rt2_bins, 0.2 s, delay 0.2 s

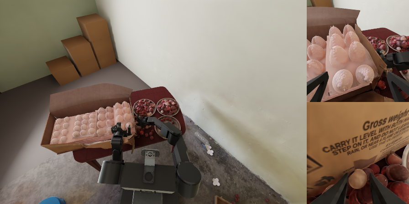R 536 180 45, 17 81 -57, 98 -20 1, 36. L 364 247 284, 93 2 -36, 3 -100 1, 99. Camera -110 -20 1204, 63 4 -78, 7 -100 1

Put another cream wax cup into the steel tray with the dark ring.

0 129 128 128 129 127 128 174 128 128 128 128 128 128 2
